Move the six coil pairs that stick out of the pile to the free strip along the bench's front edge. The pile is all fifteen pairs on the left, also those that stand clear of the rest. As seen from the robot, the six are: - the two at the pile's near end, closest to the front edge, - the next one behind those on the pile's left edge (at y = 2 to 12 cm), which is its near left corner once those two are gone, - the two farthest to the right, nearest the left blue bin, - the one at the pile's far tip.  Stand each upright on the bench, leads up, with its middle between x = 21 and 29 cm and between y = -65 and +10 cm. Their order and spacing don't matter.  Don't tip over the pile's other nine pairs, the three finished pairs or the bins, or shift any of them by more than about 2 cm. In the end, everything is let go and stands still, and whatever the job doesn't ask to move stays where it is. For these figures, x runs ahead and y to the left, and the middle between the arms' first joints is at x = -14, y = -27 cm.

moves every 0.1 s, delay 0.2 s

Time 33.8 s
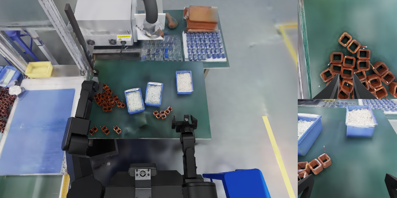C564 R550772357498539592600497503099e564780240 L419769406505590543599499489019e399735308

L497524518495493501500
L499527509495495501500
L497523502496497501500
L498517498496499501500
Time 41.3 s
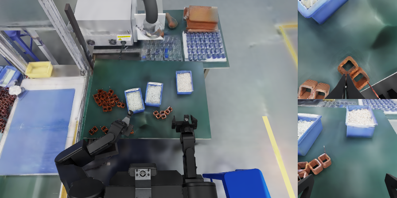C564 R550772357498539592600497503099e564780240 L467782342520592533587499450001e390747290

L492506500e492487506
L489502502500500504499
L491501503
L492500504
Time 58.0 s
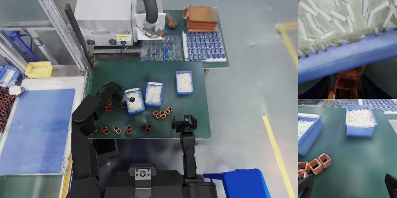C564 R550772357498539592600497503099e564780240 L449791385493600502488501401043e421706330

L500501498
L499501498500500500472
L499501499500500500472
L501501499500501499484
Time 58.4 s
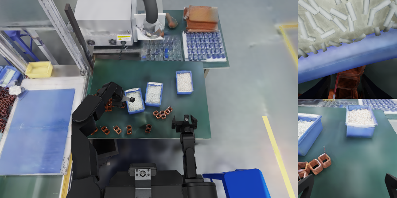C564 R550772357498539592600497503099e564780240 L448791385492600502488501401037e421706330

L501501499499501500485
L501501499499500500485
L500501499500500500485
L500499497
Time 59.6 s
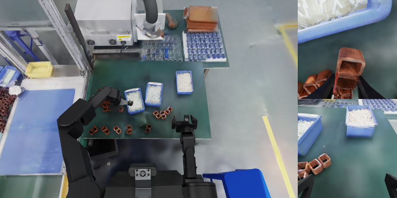C564 R550772357498539592600497503099e564780240 L446784373491600500495500400031e405705324

L517483463501490498490
L524486470500488498490e493488497
L528488474500487498490e501485503
L527490482502488501490
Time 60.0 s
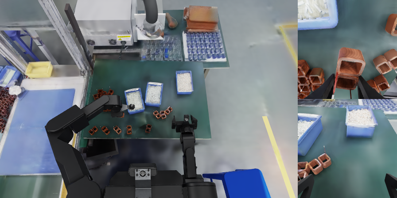C564 R550772357498539592600497503099e564780240 L451778359492600498516499401031e395705318

L535491484502487499490
L541497483501487498490e522499513
L546501480500488497490e528498516
L538505478500489501490
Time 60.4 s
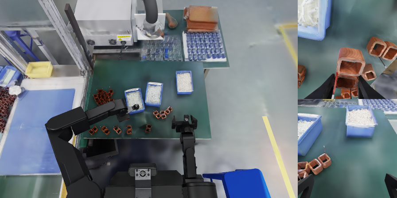C564 R550772357498539592600497503099e564780240 L460777353492600498542501409031e397703320

L537504480500486499490
L536510476500487498490
L535517471499489498490e531509511
L527518477500492499490e528503510
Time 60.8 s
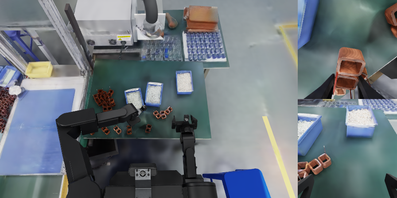C564 R550772357498539592600497503099e564780240 L473780347493600497562502422031e406706324

L517515486501496502490
L510511496501497499490
L506513497
L503507500e508495504
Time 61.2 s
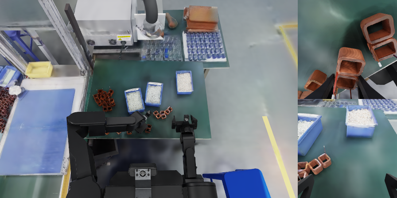C564 R550772357498539592600497503099e564780240 L481788339494600495572501430031e415710327

L503502504e509489505
L501499504
L502498504
L502498503
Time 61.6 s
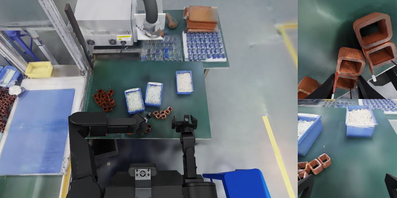C564 R550772357498539592600497503099e564780240 L483791337496600494572499430031e417711328

L502498503
L502499503
L502499503
L502499502
L502499502
L502499502
L501499502
L500499502
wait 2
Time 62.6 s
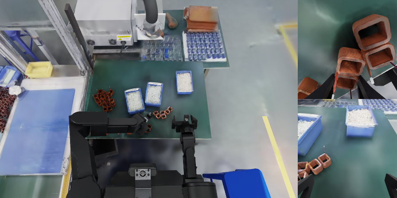C564 R550772357498539592600497503099e564780240 L483791337495600495572500430031e417711328

L500499501500500500519
L500499501500500500519
L500499501501500500516
hold
hold
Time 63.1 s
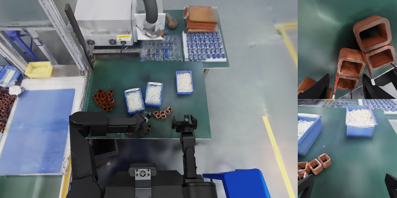C564 R550772357498539592600497503099e564780240 L483791338495600495572500430047e417710328

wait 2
L500494500
L499488500
L501476500501500499500
L501467499502500497500
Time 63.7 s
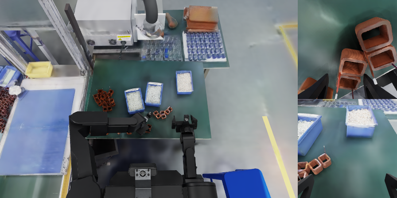C564 R550772357498539592600497503099e564780240 L483790339495600496572501431049e417709328

L502461499505501493521e485474499
L498460500507500491521e478474496
L494468500507500493512
L497477497505500493500
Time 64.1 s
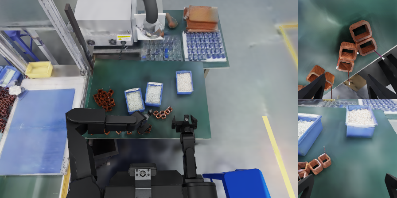C564 R550772357498539592600497503099e564780240 L485778339499600501572501430063e415703329

L498488495502500496500
L497494498
L497498500
L496498500
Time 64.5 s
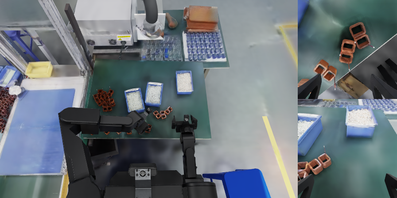C564 R550772357498539592600497503099e564780240 L485771339506600507571501430069e411698327

L496498500
L497498500
L497499501
hold
hold
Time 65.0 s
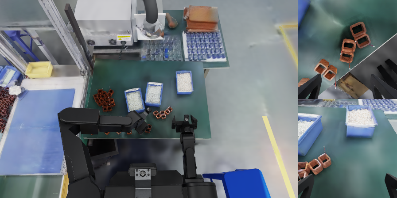C564 R550772357498539592600497503099e564780240 L484770339506600507572501430069e410698327

hold
hold
hold
hold
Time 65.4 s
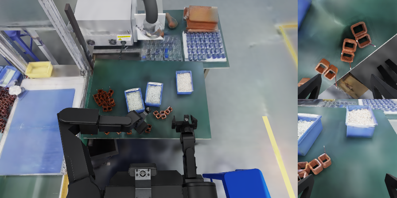C564 R550772357498539592600497503099e564780240 L484770339506600507572501431069e410698327

hold
hold
hold
hold
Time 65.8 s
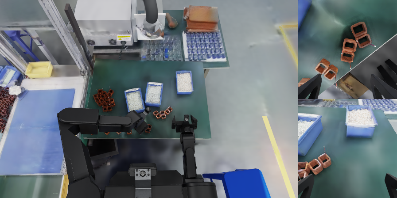C564 R550772357498539592600497503099e564780240 L484770339506600507572501431069e409698327

hold
hold
hold
hold
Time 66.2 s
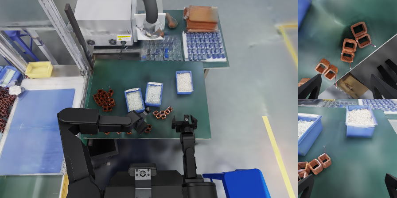C564 R550772357498539592600497503099e564780240 L484770339506600507572501431069e409698327

hold
hold
hold
hold
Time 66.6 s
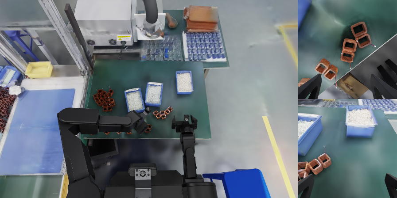C564 R550772357498539592600497503099e564780240 L484770339506600507572501431069e409698327

done
